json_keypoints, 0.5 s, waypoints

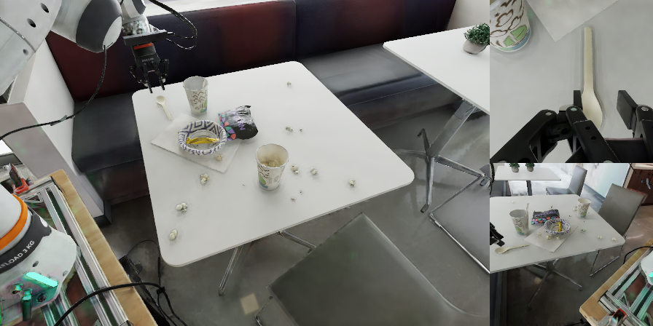R 496 414 67, -11 -48 -87, -98 21 1, 41. Camera 173 -435 624, 44 49 -75, 75 -66 1
{"arm": {"points": [508.5, 470.6, 171.9, 525.2, 407.0, 67.0, 465.8, 420.0, 67.3]}}

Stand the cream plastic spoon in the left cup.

{"arm": {"points": [503.8, 434.9, 121.1, 520.2, 370.5, 16.6, 460.8, 384.7, 16.4]}}
